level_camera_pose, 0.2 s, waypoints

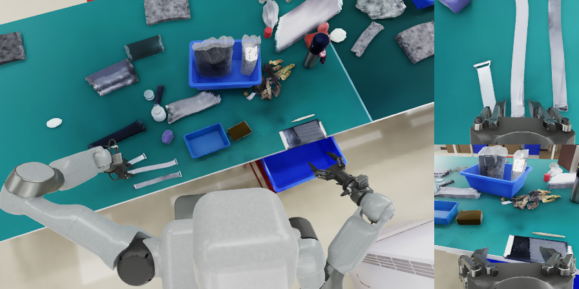R 408 1131 288, -42 56 71, 87 1 50, 89. L -419 1314 269, 20 98 6, 27 1 -96, 41. Camera 1326, -1 96 29, 100 1 0
R602783322458556571587501550089 L395828317520598506527501404041

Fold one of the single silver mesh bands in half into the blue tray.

L395829317520598506527501404015
